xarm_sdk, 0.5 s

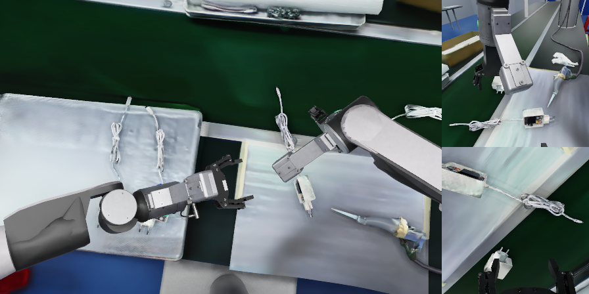R 444 -143 131, 25 -7 -97, 72 69 13, 70. L 303 29 170, 38 -80 -46, -92 -39 -8, 70. Camera 193 56 981, 21 3 -98, 13 -99 0
right.set_servo_cartesian([444.4, -143.4, 130.6, 172.2, 12.9, 132.0])
right.set_gripper_position(846)
left.set_servo_cartesian([303.0, 28.9, 169.6, -170.7, -62.1, -75.2])
left.set_gripper_position(843)

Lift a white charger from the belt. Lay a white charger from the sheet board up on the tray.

right.set_servo_cartesian([499.6, -250.5, 114.9, 180.0, 15.2, 104.3])
right.set_gripper_position(850)
left.set_servo_cartesian([286.8, -58.0, 104.0, -180.4, -59.9, -66.7])
left.set_gripper_position(850)
